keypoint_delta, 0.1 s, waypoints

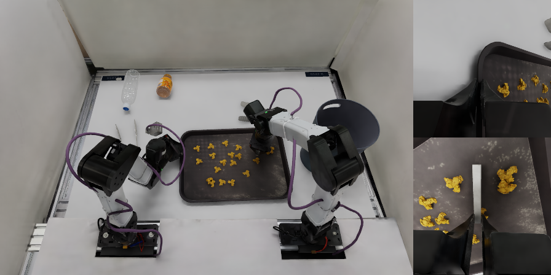R 180 900 483, 13 96 27, 91 0 -41, 8. L -123 924 523, 29 41 86, 79 -62 3, 7. Camera 945, -2 86 52, 100 2 0

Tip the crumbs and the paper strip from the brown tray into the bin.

R501493526532498494512498490 L499503499496507498508497498
